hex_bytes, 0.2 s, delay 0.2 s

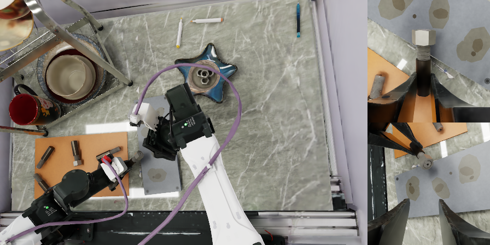R -163 586 -8, -82 54 -20, 7 45 89, 45. L -280 659 -69, 60 65 46, 62 -3 -78, 20. Camera 707, -14 98 10, 99 14 0

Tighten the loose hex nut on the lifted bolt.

7FC7FC8008027FD80C7F77DE7FB8417388218A6FFF
